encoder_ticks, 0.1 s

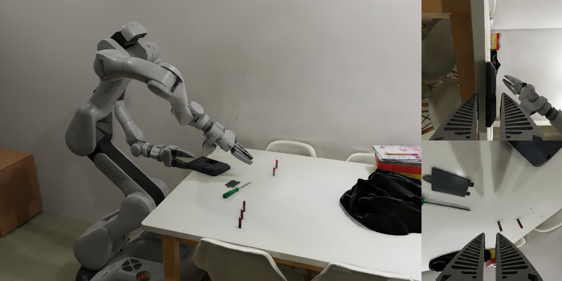R joints 46 -25 -137 -126 -59 -37 51, 530 61 98, 68 33 -65, -23 94 24, 23. L joints 111 3 3 -93 -83 3 -58, 224 150 9, 97 -22 0, 0 0 100, 47. Camera 967 -1675 838, -32 89 -34, 94 34 0
2566,1760,490,619,1375,1622,2628,23,3310,2088,2084,989,1106,2083,1391,47

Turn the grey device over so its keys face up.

2601,1694,437,558,1335,1612,2617,24,3304,2088,2086,985,1107,2086,1399,48
